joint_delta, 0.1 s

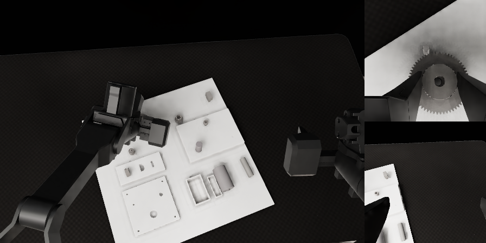R joints 0 69 75 -45 0 1, 348 -247 291, 78 1 -63, 0 -100 -1, 86. L joints -16 118 82 -20 1 0, 489 109 46, 53 -16 -83, -28 -96 1, 29. Camera 152 4 779, 42 -1 -91, -3 -100 0

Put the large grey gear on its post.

L500508496510500499494
